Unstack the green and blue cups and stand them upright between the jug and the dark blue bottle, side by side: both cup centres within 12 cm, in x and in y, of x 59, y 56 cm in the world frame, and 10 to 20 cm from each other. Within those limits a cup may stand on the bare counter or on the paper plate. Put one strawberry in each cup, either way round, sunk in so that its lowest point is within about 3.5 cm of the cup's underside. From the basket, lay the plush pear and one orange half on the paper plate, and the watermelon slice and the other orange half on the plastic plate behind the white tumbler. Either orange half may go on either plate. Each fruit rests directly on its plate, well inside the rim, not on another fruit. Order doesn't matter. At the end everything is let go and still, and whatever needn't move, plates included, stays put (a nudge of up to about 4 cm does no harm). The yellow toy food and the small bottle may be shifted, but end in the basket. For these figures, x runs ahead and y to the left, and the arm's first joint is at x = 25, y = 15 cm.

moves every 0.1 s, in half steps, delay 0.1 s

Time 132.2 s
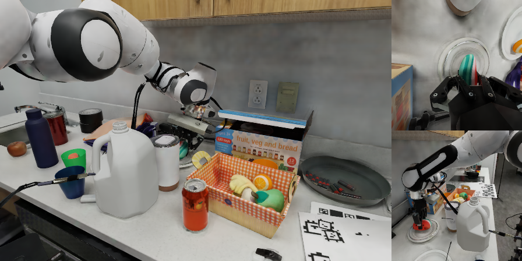C521 R486605455471595508408470525049e446502353

R498500496499500498510
hold
hold
hold
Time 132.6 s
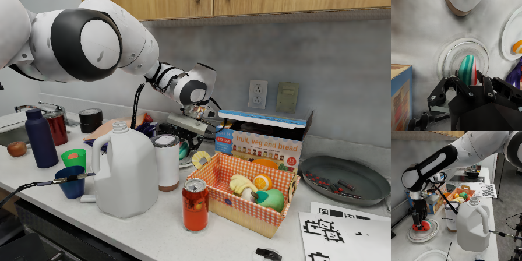C521 R485606455471595508408470525059e446502354

R502496499
R502496499
R502496499
hold
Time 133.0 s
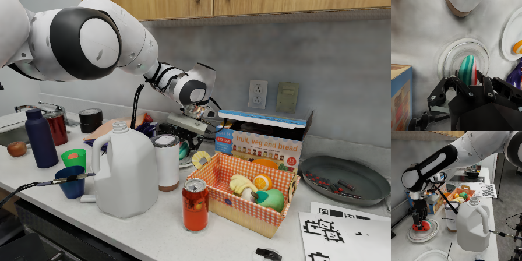C521 R486605455471595508408470525059e446501354

hold
R504488500
R509476501
R515460500507500495500
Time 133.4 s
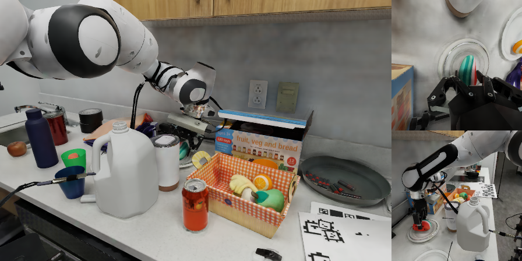C521 R486605455472596508408471526059e445500353

R519446499513502488500
R518440492517504484500
R513440484518502482500
R508442471518500482500
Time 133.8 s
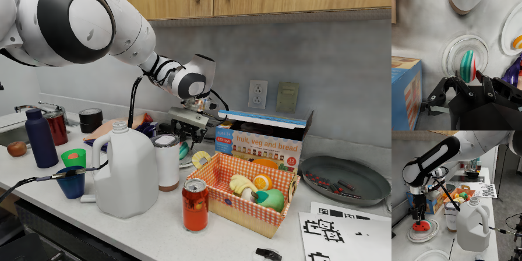C521 R490598457478596515407475527059e444493351

R506446461517500482500
R504450453518500482500
R505452448518500482500
R504450446520500481500
